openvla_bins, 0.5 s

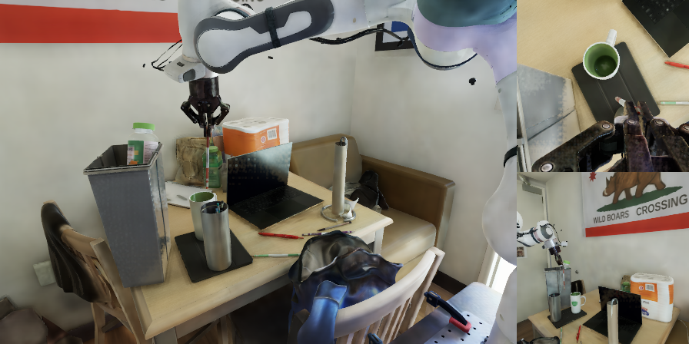R -140 -112 820, -3 77 64, 100 6 -2, 7. Camera 586, -3 -93 -36

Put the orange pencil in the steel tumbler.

131 153 89 133 167 132 1
